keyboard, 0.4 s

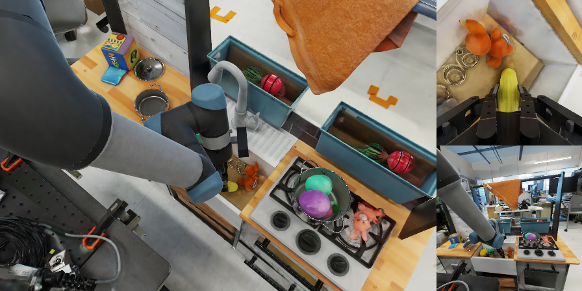R 16 828 311, 14 92 -37, -1 -38 -93, 28. Camera 772, 0 89 46, 100 0 0

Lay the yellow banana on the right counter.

> a1 r10 w2 x28
